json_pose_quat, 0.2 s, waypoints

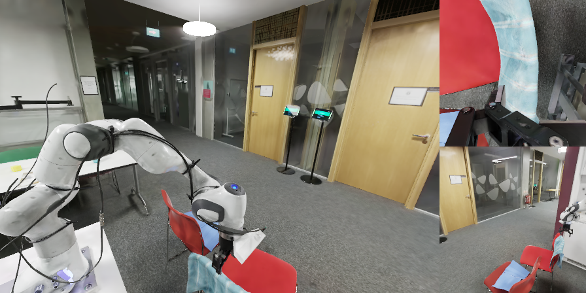R 469 -431 855, -1 4 -100, -99 -14 1, 88. Camera 97 -784 1495, 64 71 -30, 75 -66 3
{"arm": {"position": [0.469, -0.431, 0.855], "rotation": [0.010, -0.754, 0.657, 0.018], "gripper": 0.088}}

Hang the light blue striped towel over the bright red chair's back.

{"done": true}
